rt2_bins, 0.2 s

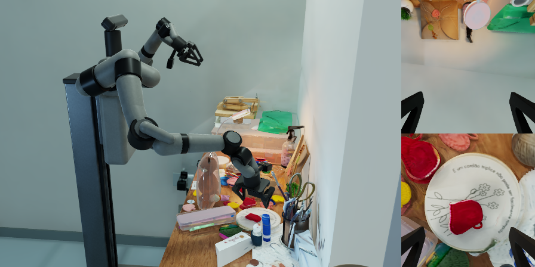R 517 -215 87, 15 26 -96, 86 -51 0, 89. L 276 246 490, 77 -1 -63, 2 100 1, 89. Camera 452 -1473 794, -9 93 -34, 100 10 0

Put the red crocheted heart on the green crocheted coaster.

0 128 128 115 127 128 127 54 128 128 128 128 128 128 2
